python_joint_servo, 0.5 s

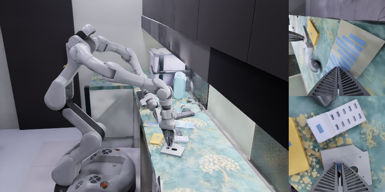R joints 26 -46 -97 -64 19 -41 55, 616 -363 31, 12 -2 -99, 90 -42 12, 8. L joints -14 51 109 -99 27 -1 -4, 526 -22 18, 40 -67 -62, -32 53 -79, 0. Camera 618 -1758 854, -11 93 -34, 99 12 0
right.servo_j([0.457, -0.797, -1.697, -1.123, 0.334, -0.719, 0.959])
right.gripper.move(0.008)
left.servo_j([-0.244, 0.889, 1.896, -1.721, 0.473, -0.016, -0.067])
left.gripper.move(0.000)

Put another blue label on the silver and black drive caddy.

right.servo_j([0.457, -0.797, -1.698, -1.122, 0.333, -0.715, 0.959])
right.gripper.move(0.020)
left.servo_j([-0.241, 0.885, 1.898, -1.713, 0.475, -0.020, -0.059])
